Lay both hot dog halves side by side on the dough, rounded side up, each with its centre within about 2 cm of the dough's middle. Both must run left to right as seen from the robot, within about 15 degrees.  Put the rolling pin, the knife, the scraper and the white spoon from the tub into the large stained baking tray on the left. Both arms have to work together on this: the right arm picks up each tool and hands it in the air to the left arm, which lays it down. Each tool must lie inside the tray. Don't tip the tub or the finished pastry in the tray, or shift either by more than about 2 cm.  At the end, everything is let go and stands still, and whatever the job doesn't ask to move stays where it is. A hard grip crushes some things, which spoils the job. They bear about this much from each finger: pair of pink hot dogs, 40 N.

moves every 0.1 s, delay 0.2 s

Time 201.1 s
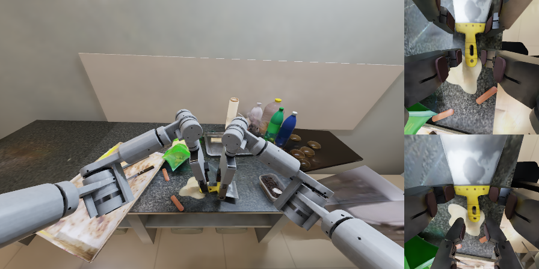C537 R530688361494600501492501400078e596609312 L511679360524597500500500400055e421599317 E500537

hold
hold
hold
hold
hold
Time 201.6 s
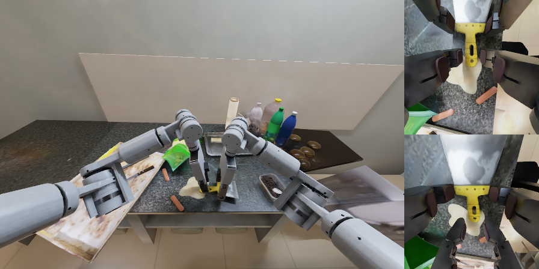C537 R530688361494600501492501400078e596609312 L511679360524597500500500400060e421599317 E500537

hold
hold
hold
hold
hold
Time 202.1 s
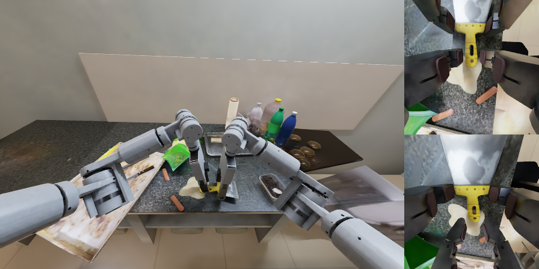C537 R530688361494600501492501400078e596609312 L511679360524597500500500400059e421599317 E500537

hold
hold
hold
hold
hold
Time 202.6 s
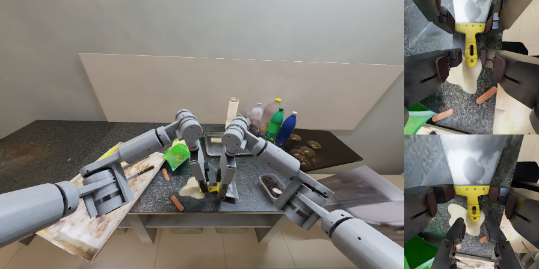C537 R530688361494600501492501400078e596609312 L511679360524597500500500400055e421599317 E500537

hold
hold
hold
hold
hold
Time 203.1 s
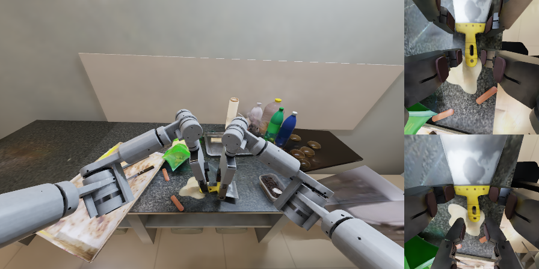C537 R530688361494600501492501400078e596609312 L511679360524597500500500400060e421599317 E500537

L500501500500500500505
hold
hold
L500500500500500500506
hold
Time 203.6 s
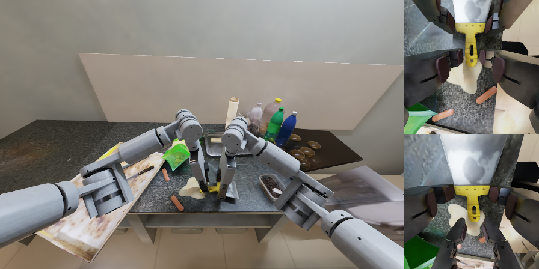C537 R530688361494600501492501400078e596609312 L511679360524597500500500400060e421599317 E500537

hold
L500501500500500500506
hold
hold
R500499500 L506503501500499500506
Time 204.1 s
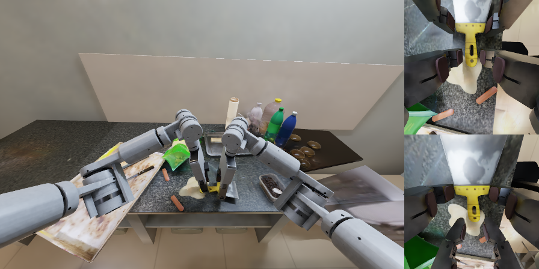C537 R530688361494600501492501400078e596609312 L511679360524597500500500400054e421599317 E500537

R500497500 L510507501
R500498500 L517513501500498500500
L522517502500497500505
Re493506496 L517517500
Re492507496 L510516499
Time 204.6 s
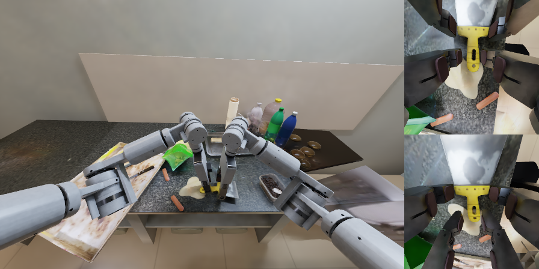C537 R530687361494600501492500400078e595609312 L517684362524597501503501400055e425599316 E500537

R498500499 L505514500
L503513500
L502507500
L501503499
hold
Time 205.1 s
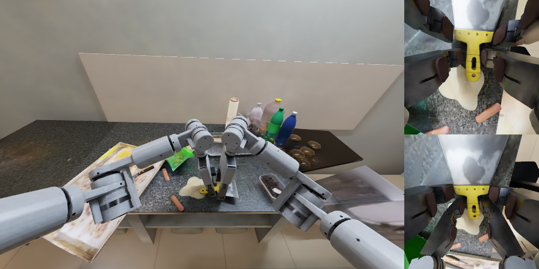C537 R530687361493600501493500400078e594610312 L520690361524597501504500400060e428600314 E500537

hold
hold
hold
hold
hold
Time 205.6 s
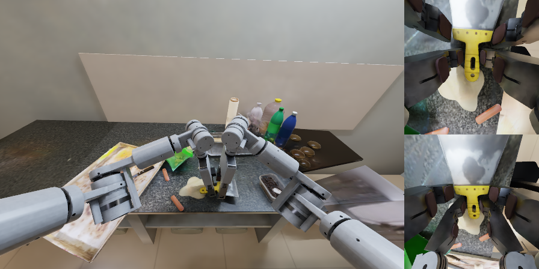C537 R530686361493600501492501400078e594610312 L520690361524597501504500400059e429600314 E500537

hold
hold
hold
hold
hold
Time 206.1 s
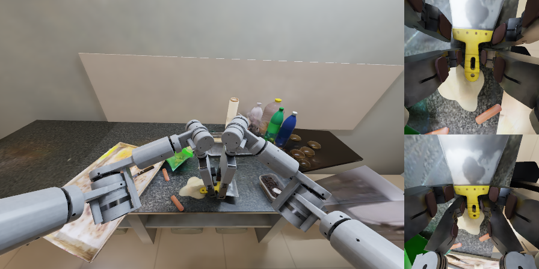C537 R530686361493600501492501400078e594610312 L520690361524597501504500400055e429600314 E500537

hold
hold
hold
L500500500500500500505
hold
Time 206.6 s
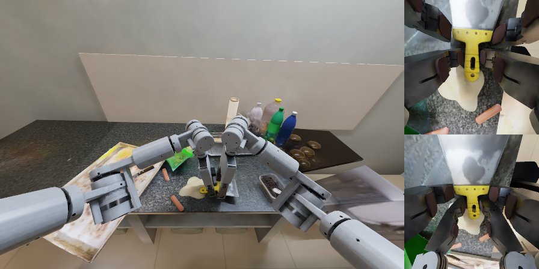C537 R530686361493600501492501400078e594610312 L520690361524597501504500400060e429600314 E500537

hold
L500500500500500500506
hold
hold
L500501500500500500506
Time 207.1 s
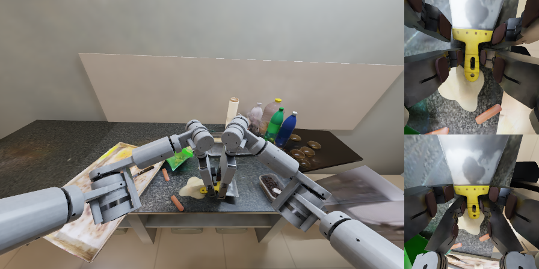C537 R530686361493600501492501400078e594610312 L520690361524597501504500400055e429600314 E500537

hold
hold
L500500500500500500505
hold
hold
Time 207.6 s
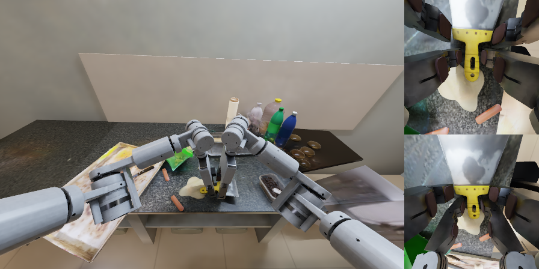C537 R530686361493600501492501400078e594610312 L520690361524597501504500400056e429600314 E500537

L500500500500500500507
hold
hold
L500501500500500500506
hold
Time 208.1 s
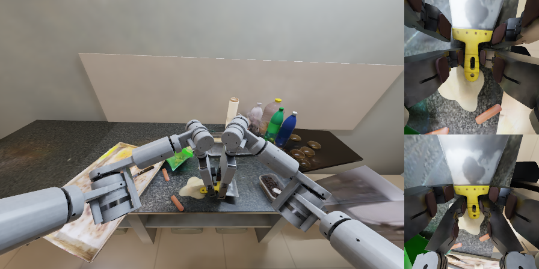C537 R530686361493600501492501400078e594610312 L520690361524597501504500400060e429600314 E500537

hold
L500500500500500500506
hold
hold
L500501500500500500506
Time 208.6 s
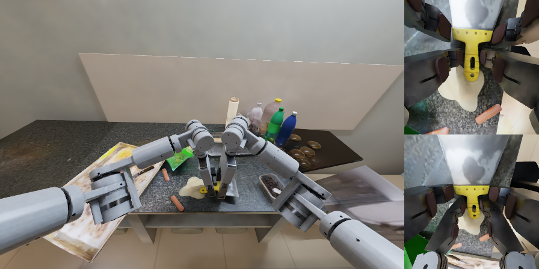C537 R530686361493600501492501400078e594610312 L520690361524597501504500400055e429600314 E500537

hold
hold
L500500500500500500506
hold
hold
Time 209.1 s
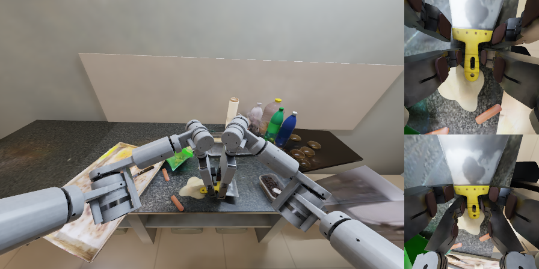C537 R530686361493600501492501400078e594610312 L520690361524597501504500400057e429600314 E500537

L500500500500500500505
hold
hold
L501501500500500500506
L500501500
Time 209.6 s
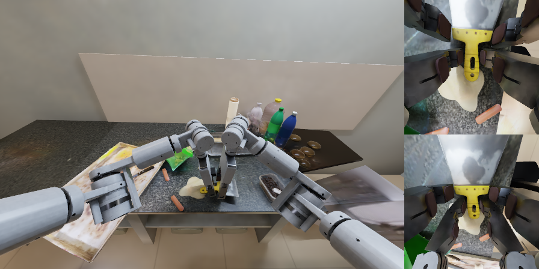C537 R530686361493600501492501400078e594610312 L520690361524597501504500400060e429600314 E500537

hold
L500500500500500500505
hold
hold
L500500500500500500506
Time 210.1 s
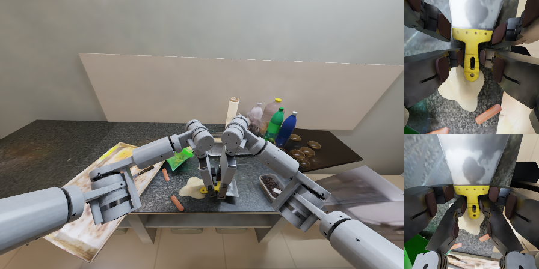C537 R530686361493600501492501400078e594610312 L520690361524597501504500400054e429600314 E500537

hold
hold
L500501500500500500506
hold
hold
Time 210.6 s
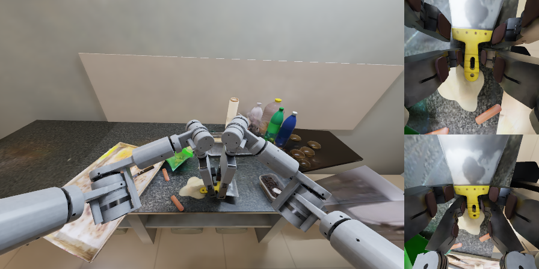C537 R530686362494600501492501400078e594610312 L520690361524597501504500400056e429600314 E500537

L500500500500500500505
hold
hold
L500501500500500500506
hold
